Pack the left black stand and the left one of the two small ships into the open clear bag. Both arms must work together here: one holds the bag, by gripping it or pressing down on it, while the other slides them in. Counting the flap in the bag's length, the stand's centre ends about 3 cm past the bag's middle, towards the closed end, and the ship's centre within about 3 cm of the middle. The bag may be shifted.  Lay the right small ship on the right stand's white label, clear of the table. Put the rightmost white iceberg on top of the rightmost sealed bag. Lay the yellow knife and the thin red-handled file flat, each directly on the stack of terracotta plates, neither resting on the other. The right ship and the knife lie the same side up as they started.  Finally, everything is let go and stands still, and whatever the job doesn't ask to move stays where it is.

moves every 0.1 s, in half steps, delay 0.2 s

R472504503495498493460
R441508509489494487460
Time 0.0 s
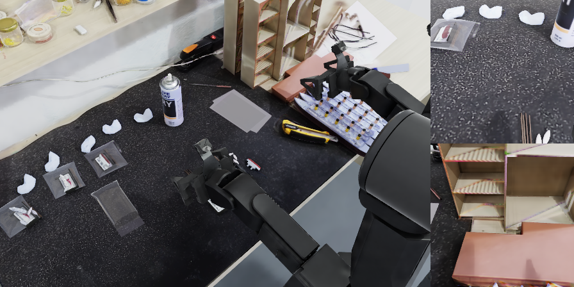C549 R565705490437536569574500567099e652702410 L480709411438540568574500568099e553702314

R441498509494494495460
R437498506494494495475
R437518504487492485491
R417514509485490485500
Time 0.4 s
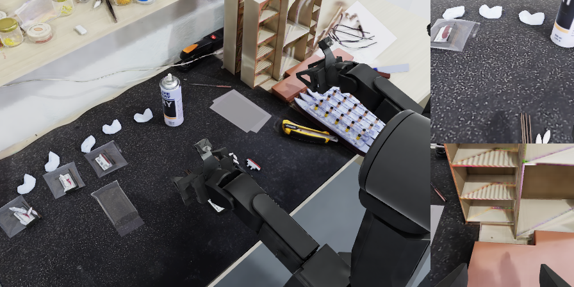C549 R557706492439544566573499568041e644703415 L480709411438540568574500568099e553702314

R439496511495494493500
R443506505493494491500
R438522502487492485500
R415512508487490485500
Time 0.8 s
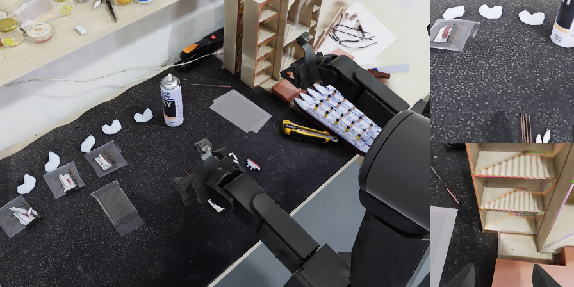C549 R546708494441554560570499571039e633702422 L480709411438540568574500568099e553702314

R437498508493494491500
R443508507491494491500
R439522505487492485500e449476550
R419516509488492483500e434466562
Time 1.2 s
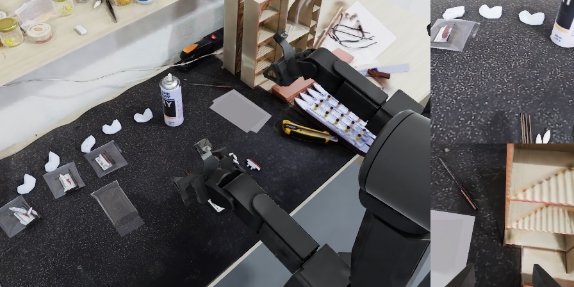C549 R534709495443563553568500574039e622699429 L480709411438540568574500568099e553702314

R439500507493492489500
R443510505491494489500
R444524503487494487500
R432518502487492487500
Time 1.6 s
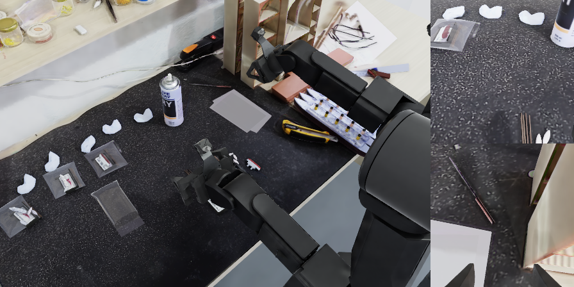C549 R522709497446570547565499576039e614694437 L480709411438540568574500568099e553702314

R441504505489492489500
R461518507493494493500e470468537
R475528508496498496500e485476531
R489530509499498492500
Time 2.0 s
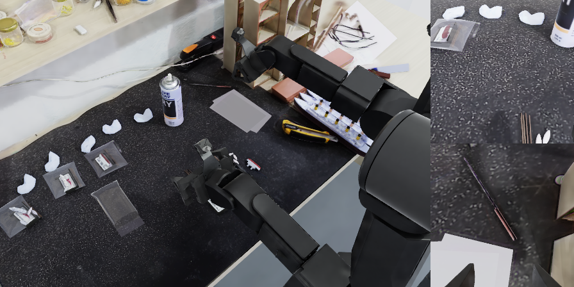C549 R510712498448576538562502579039e604688442 L480709411438540568574500568099e553702314

R497522516499500494500
R492512517
R493510513
R491512509
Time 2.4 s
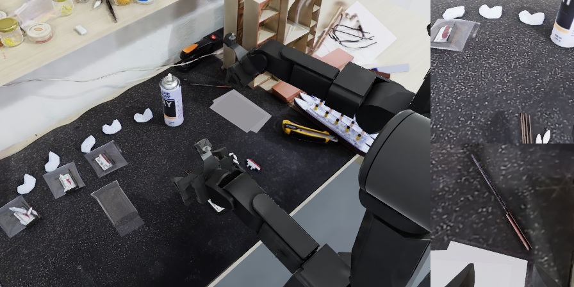C549 R507717499450578538561501579039e601686445 L480709411438540568574500568099e553702314

R491512509498498496500e496482524
R493510509e496482526
R499502512
R509502515
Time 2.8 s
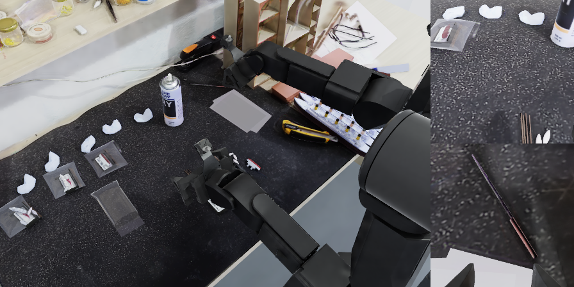C549 R504719498450579536560502580039e599684446 L480709411438540568574500568099e553702314

R509504513
R507502509
R507502509
R503498508
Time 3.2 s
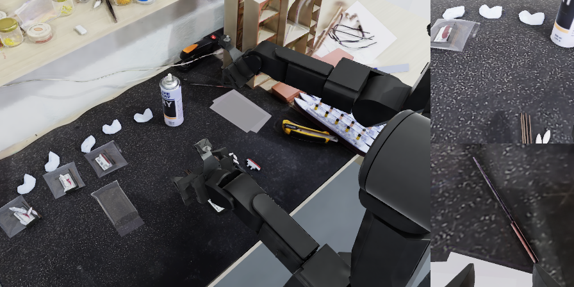C549 R505719499451579536561501580039e599683448 L480709411438540568574500568099e553702314

R502498504
hold
hold
hold
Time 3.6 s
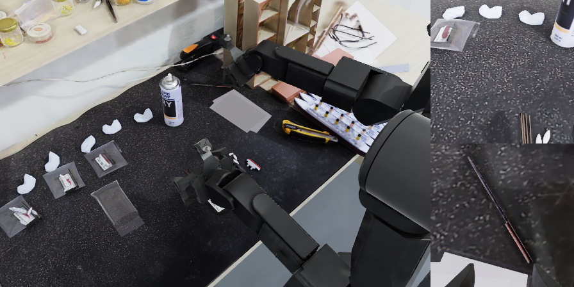C549 R505719500451579537561500580039e599682449 L480709411438540568574500568099e553702314

R489506513
R476512522
R470516525
R470520521
R469528513
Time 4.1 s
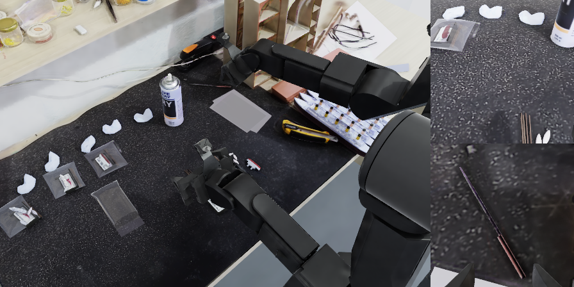C549 R503720506451578539561499579039e596678451 L480709411438540568574500568099e553702314

R475528510
R482524504494500497500
R495524491
R502524482
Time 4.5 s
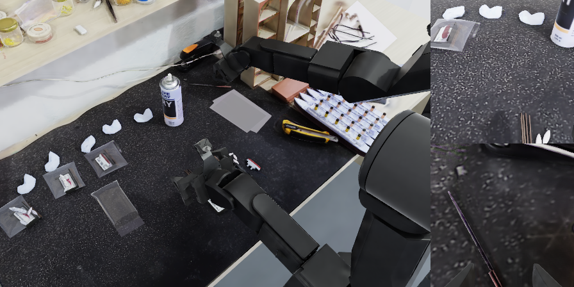C549 R498722510451578539561499579039e590672455 L480709411438540568574500568099e553702314

R502520480
R500518480
R500516482
R499512484e506506501
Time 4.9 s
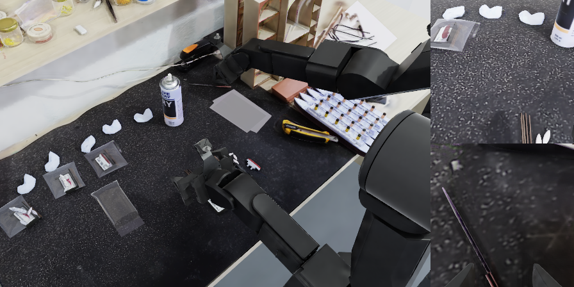C549 R499726509452579538561499579039e589670456 L480709411438540568574500568099e553702314

R502516482e508508499
R503514486504496498500
R506506497
hold
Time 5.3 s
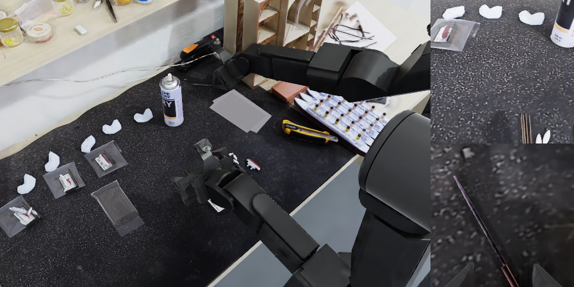C549 R499728506451580536561502579039e590671455 L480709411438540568574500568099e553702314

hold
R498500496
R498500496
R498502496
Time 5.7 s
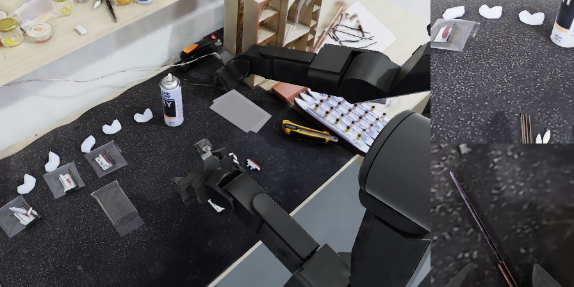C549 R499728507451579536561501579039e590672455 L480709411438540568574500568099e553702314

hold
R498500496
hold
hold
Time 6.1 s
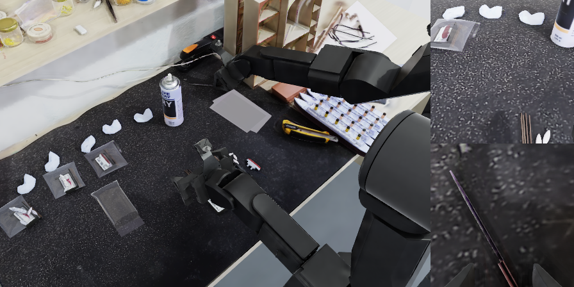C549 R499728506451579537561501579039e591672455 L480709411438540568574500568099e553702314

hold
hold
R500504500
R502510498
R506514499
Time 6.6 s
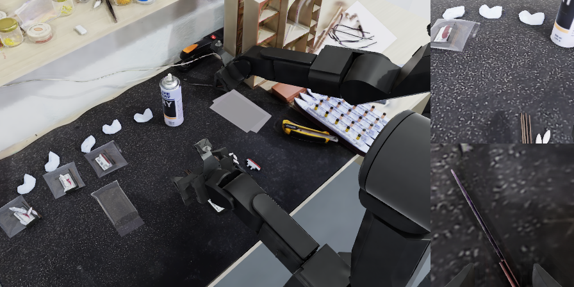C549 R499728506451579537561501580039e591672455 L480709411438540568574500568099e553702314

R508520497
R511526495
R513528493
R512526495
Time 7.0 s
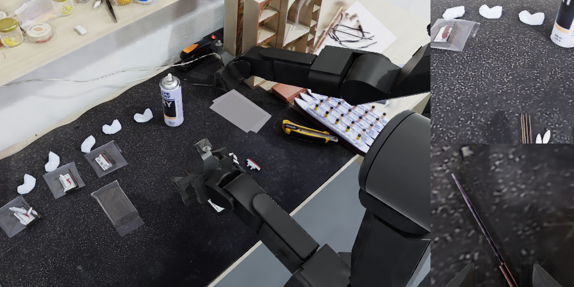C549 R499728507449577538561501579039e591673455 L480709411438540568574500568099e553702314

R508520497
R506514497
R506510499
R506510499
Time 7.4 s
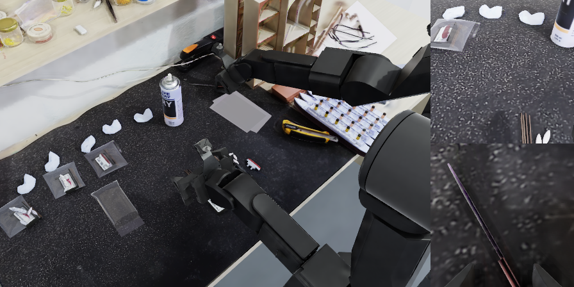C549 R500730506450578537561501579039e591673454 L480709411438540568574500568099e553702314

R504510498
R504510498
R506510499
R502502502
R498494504
R492494499500496498495
R487498493502490500495
R485498491504486504494
R487500491504486504494
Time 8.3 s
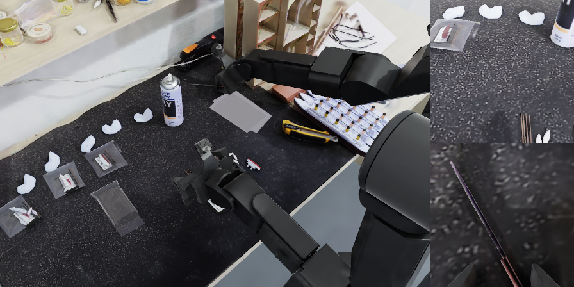C549 R499730505449578536558501582034e591673455 L480709411438540568574500568099e553702314

R494502495502492500494
R498504496502490500494
R495504493502486504494
R500504498500490502494
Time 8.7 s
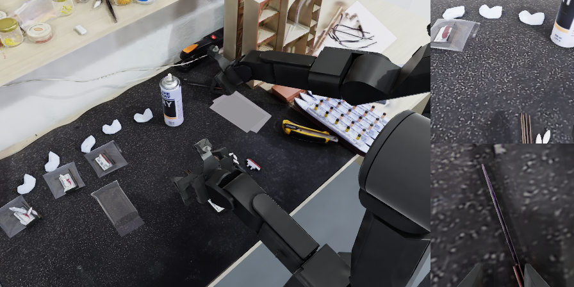C549 R495729502443575532550501587025e591672455 L480709411438540568574500568099e553702314

R510512505500498498494
R515516507500502498495
R514516505
R512512505498502498494
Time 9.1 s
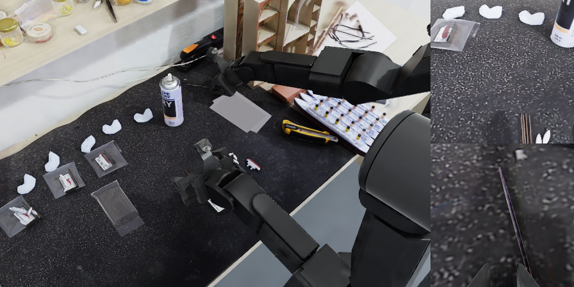C549 R494729501439574530545501589017e591672455 L480709411438540568574500568099e553702314

R512512505498502498495
R512512505498502498495
R512512505498502498495
R512512505498502498495
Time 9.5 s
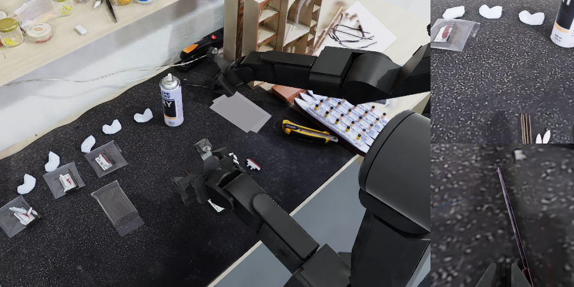C549 R494729501439574530545501589009e591672455 L480709411438540568574500568099e553702314

R510510503
R506506503
R502504500e501494506
R502504500
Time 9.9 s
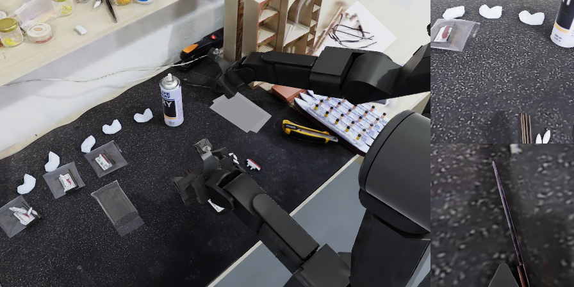C549 R495730501440574530545501589000e592672456 L480709411438540568574500568099e553702314

R504502502
R502502500
hold
hold
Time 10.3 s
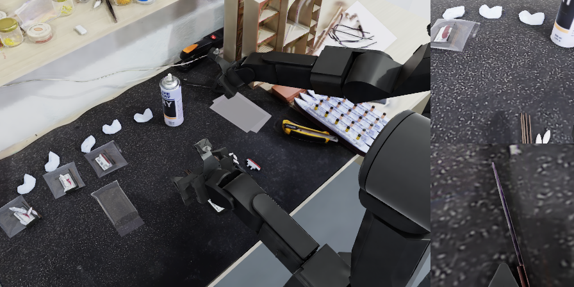C549 R495730501439574530546501589000e592671457 L480709411438540568574500568099e553702314

R495486508500500498527
R489468513500502498527
R496458520497508494518
R506450527495514491500
R494452520498508500500
R481456512503502510500
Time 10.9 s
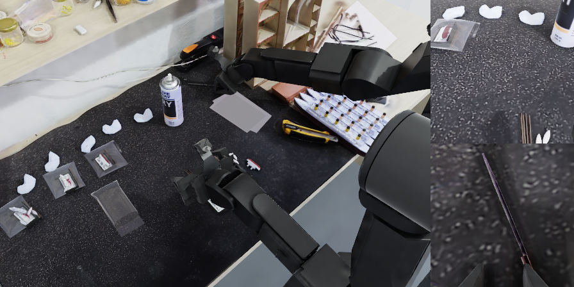C549 R499730504450581530551499586026e591670457 L480709411438540568574500568099e553702314

R479464506503500510500
R480468504501500508500
R482470504501500508500
R482470504501500508500
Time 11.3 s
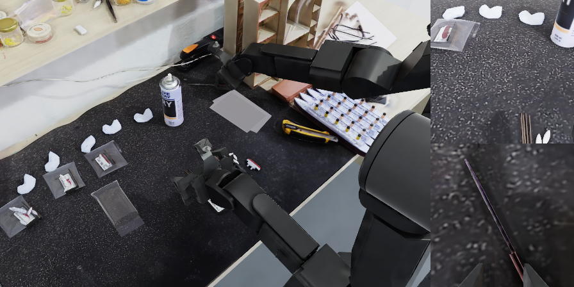C549 R499728505450581531552499586026e591670458 L480709411438540568574500568099e553702314

R484474503501500508500
R488480501
R494492499
R496498498
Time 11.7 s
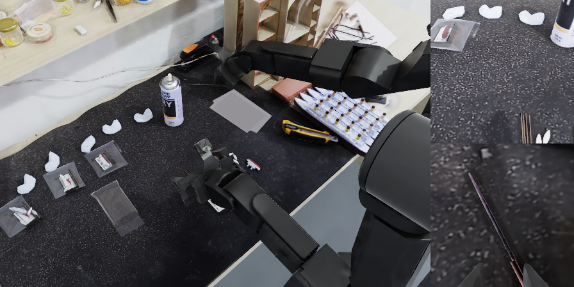C549 R497725506448580531552500586026e591670458 L480709411438540568574500568099e553702314

hold
hold
R500500500500500500537
R500500500500500500537
R500500500500500500523
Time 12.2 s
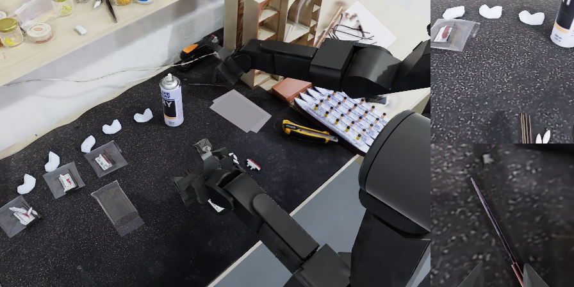C549 R497724506448579532552500586040e591670458 L480709411438540568574500568099e553702314

R500500500500500500505
hold
hold
hold
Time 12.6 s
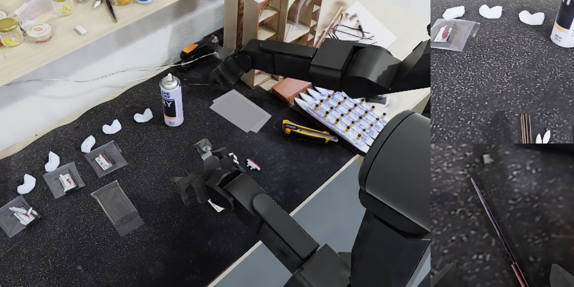C549 R497724506448579532552500586063e591669458 L480709411438540568574500568099e553702314

R498510500
R496522502500504500500
R506532501498504496500
R509540487497502494500
R509530487
R509530485
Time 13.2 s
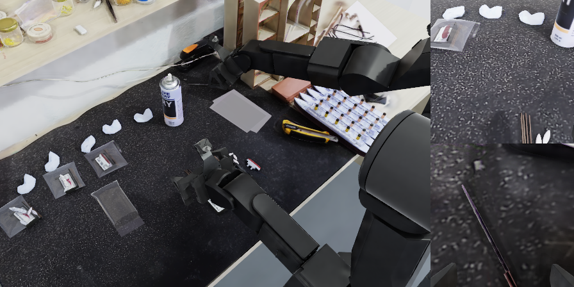C549 R496725508447578534554500584063e590668458 L480709411438540568574500568099e553702314

R511530487
R513534485
R516538483496498496500
R516538483496498496500
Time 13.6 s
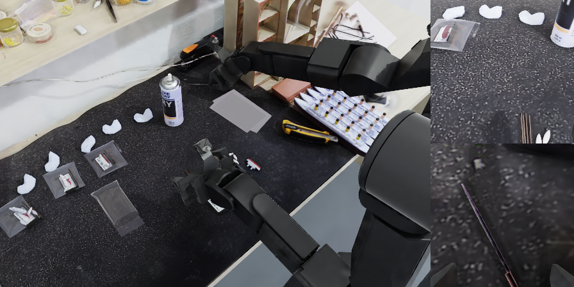C549 R497726507447577534554500584063e590668458 L480709411438540568574500568099e553702314

R517538488499500494500
R517534489499500494500
R515530487497500494500
R513526489
